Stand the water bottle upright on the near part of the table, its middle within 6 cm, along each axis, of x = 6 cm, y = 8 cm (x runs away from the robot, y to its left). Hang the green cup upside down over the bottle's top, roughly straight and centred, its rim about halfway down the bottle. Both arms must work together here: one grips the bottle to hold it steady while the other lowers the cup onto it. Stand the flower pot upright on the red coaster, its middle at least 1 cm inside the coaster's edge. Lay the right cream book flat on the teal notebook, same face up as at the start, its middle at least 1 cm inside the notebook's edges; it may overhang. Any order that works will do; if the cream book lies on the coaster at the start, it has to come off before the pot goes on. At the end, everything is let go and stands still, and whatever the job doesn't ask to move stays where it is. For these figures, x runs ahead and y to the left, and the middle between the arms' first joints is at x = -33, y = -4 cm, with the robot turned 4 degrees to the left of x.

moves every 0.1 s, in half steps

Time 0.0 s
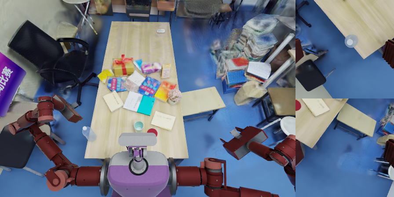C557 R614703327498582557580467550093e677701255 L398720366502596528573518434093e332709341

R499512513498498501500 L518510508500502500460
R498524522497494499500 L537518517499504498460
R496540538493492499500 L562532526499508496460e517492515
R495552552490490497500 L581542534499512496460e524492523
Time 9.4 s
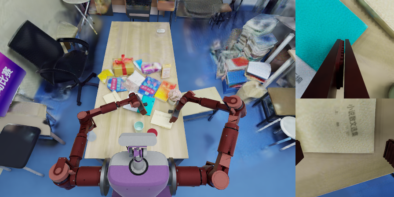C557 R562818404487599504535501594093e631691357 L503817421529595512540499409000e401748370

R555516443 L558516429500492500500
R543524457 L550522441500494500500
R524538475 L531538464
R508548493 L516552485
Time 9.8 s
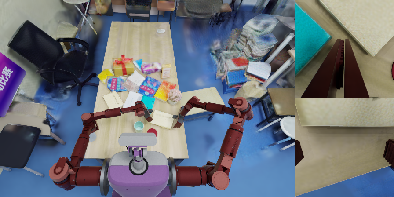C557 R569822397488599504535500594093e637690353 L513821411529595513544499410000e405751369

R499548498 L505552496
R497544499 L504546499
R493534503 L509530505
R489524504 L515518509
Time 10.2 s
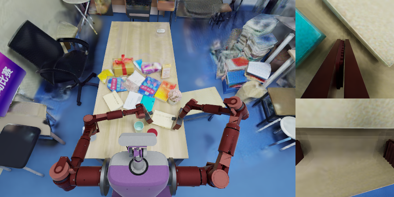C557 R569832397488599504535500594093e634695356 L513831411528595513544499410000e407756368

R484512504 L519508510
R483504505 L519500510
R483500507 L519498503
R500500500500500500500 L500500500
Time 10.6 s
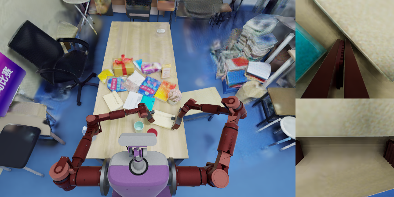C557 R568833398489599504537501593093e633696358 L517832413528595513544499410000e412755367

R500500500500500500500 L500500500
hold
hold
hold
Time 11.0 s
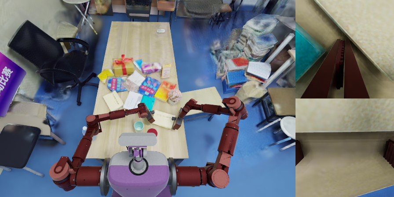C557 R569833397489599504538500593093e633696357 L517832413528595513544499410000e412755368

hold
R496498501
R491498504
R489498504
R489500504 L502500499
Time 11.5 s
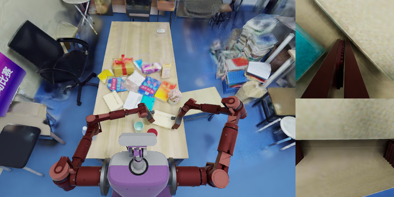C557 R568832398489599504538500593093e632696358 L517832413528595513544499410000e412755368

R488500503 L507500497
R488498503 L509500496
R491498504 L511498496
R489498504 L511498496
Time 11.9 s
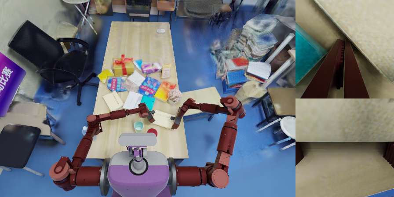C557 R567833398491600503538501593093e631696359 L517832413527595514544501410000e413755368

R489496504 L511496496
R491492504 L511492496
R491488504 L509488496
R488484503 L509484496
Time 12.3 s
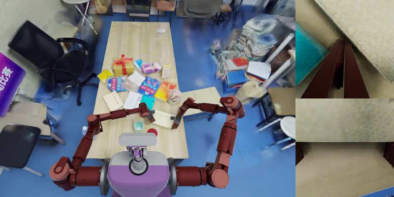C557 R567832398492600503538501592093e630695359 L517831414526596514544501410000e414754368

R490486502 L509488494
R493490503 L509492494
R491494504 L509496494e501488504
R491496504 L509498494e501490504
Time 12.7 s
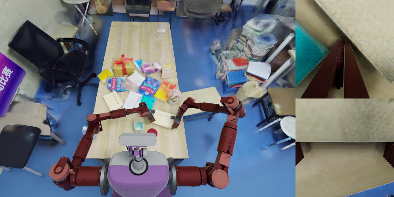C557 R567830398492600503538501592093e630694358 L517830413526596514545501411000e414753368

R491496504 L507496497
R491498504 L507498495
R493498503 L509498494
R491496504 L509498496
R491496504 L509498496
R490496502 L509498494
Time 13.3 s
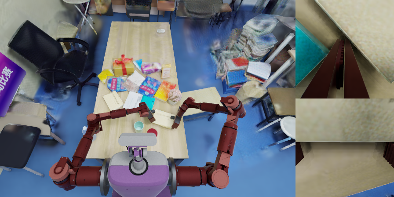C557 R567830398492600503538501592093e630694358 L517829414526596514545501411000e414752368

R490498502 L509498494
R491484504 L509486494
R491470504 L507474497
R483462511 L501464502
R477456518 L496458506
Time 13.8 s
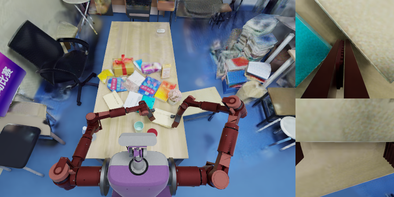C557 R566825399492600502538501592093e630692358 L516824414526596514545501411000e412750369

R464466528 L484466519
R453478538 L473478530
R442488547 L464488538
R434494555501498502500 L457494543499498498500
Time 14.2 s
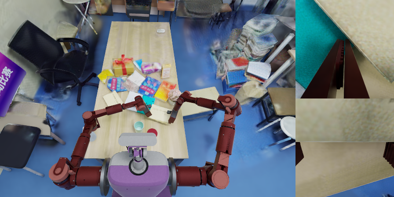C557 R559821406492600502538501593093e625692360 L509820421526596514545501411000e408747370

R430496556 L454498547
R430496556 L454498547
R429498554501498504500 L454498547
R429500554 L454500547499498496500
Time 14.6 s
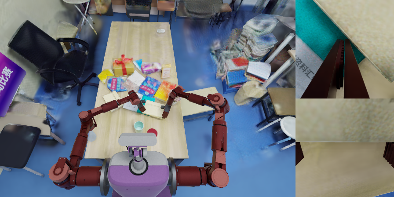C557 R546821420493600503535500594093e611699367 L495820434525596515546502411000e402747371

R434502550 L459502542
R437502547 L464504538
R451512533 L476514525
R463522521 L489524515
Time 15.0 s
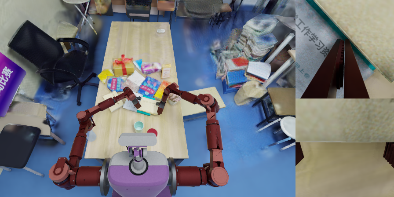C557 R537823428493600503535500594093e602705370 L487821442525596515547502412000e399747370

R477522512 L501524504
R484518504 L509520494
R509506496 L491508499
R529496491 L472496505
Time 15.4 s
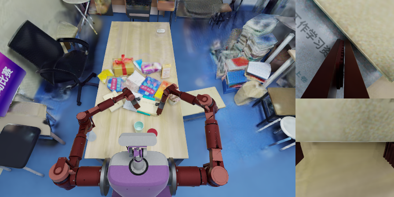C557 R536827429491600503535500594093e601708371 L485825443526595515547501412000e398749370

R527474493 L474476504
R526460496 L474462506
R518454497 L483454505
R512452497 L489452504
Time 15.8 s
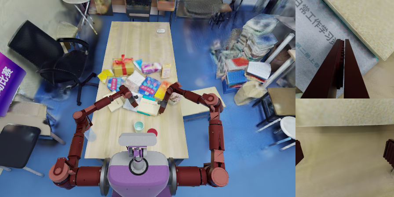C557 R540818428489599504536500593093e606702369 L481817443528595514546499411000e393746370

R506472500 L494472502
R503492501 L498494501
hold
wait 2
R507502491501500504500 L483498490502502495540
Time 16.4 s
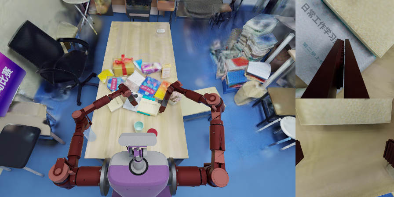C557 R540815428488599504536500593093e609699368 L481814443529595514545499411010e390746370

R515506479503500507500 L465496477504506488540
R527508465507502512500 L433494467504510479540
R535510453510502515500 L411490456506514472540
R542512440512502519500 L392490453505514470537
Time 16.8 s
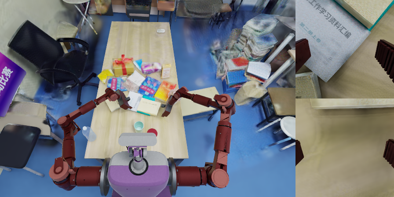C557 R546817418479597510536498593093e623697362 L466812434546587514536496407082e366753361

R543512431514504524500 L384490454504514468517
R540512423516504530500 L382490459505512470500
R534512419519502531500 L383490461503510471500
R520508423518502534500 L380490464504510473500
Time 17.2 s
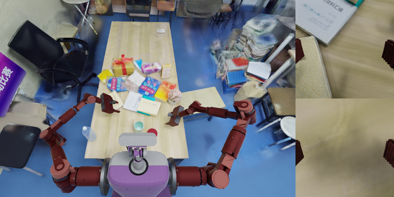C557 R553820402458588523539495592093e646697349 L441809426567574512524494403092e341761342

R505504427519502537500 L381490466504510473500
R489500435519502537500 L380490471502508473500
R475498439517500536500 L381488473501508476500
R457494446515498537500 L384488469503510475500
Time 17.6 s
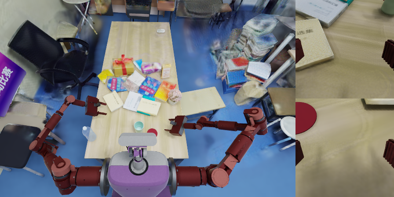C557 R548819388435568534541493591093e659705339 L416806419581559508514493401092e330764326

R444492452515498537500e527572487 L383490467503508475500
R432490459516498539500e513584501 L390494456503506475500
R424490462515500537500 L395494448503508475500
R421492459514504535500 L404500433502508478500
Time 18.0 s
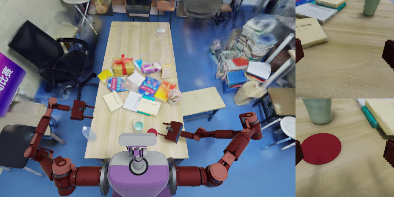C557 R535817381420545540541492591093e662721339 L395804411590544504507495400092e326766317

R423494458512508534500e474604526 L412504426502506478500
R423498460509516529500 L425510416504504479500
R423500460508522525500 L437514407503504481500
R430506461502528521500 L451518399501502482500
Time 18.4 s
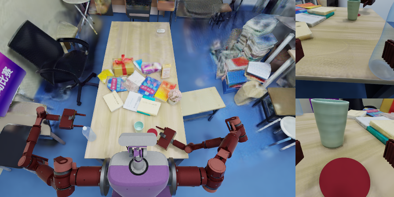C557 R519815373418523553553493585093e655746343 L378805393596530501502497400092e321767305

R435510462498534516500 L462520397502502484500
R448512467496534510500 L472524399502502488500
R461512473493530505500 L481524404500500489500
R474508483494520502500e443568493 L487516430499500492500
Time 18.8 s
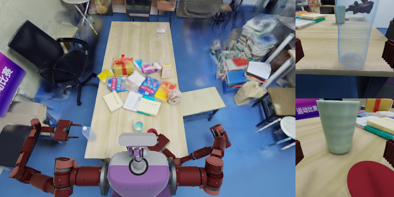C557 R507817366433518572573499568093e639774341 L371810370598519500501499400092e317766288

R481506486497512503500e458542498 L493512455500500496500
R491502493499506503500 L498506479
R497500497 L500504494
hold
